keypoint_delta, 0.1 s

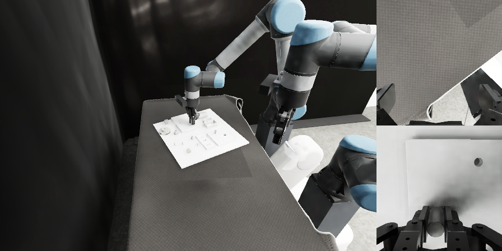R 17 653 975, 0 100 0, -45 0 89, 15. L 274 384 503, 0 100 0, 54 0 84, 85. Camera 696, 0 57 82, 100 1 0

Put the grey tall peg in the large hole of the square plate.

R498494500493500514507500486
